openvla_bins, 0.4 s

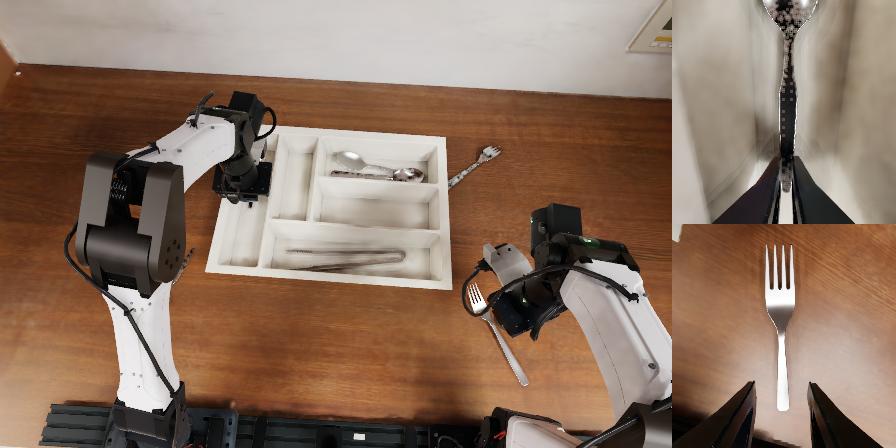R 282 151 726, 0 45 89, 92 -36 18, 34. L -170 -54 889, -1 36 93, 100 7 -1, 8. Camera 794, 2 -45 -90

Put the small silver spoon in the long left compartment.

128 128 128 128 128 129 96 128 128 128 128 128 128 0
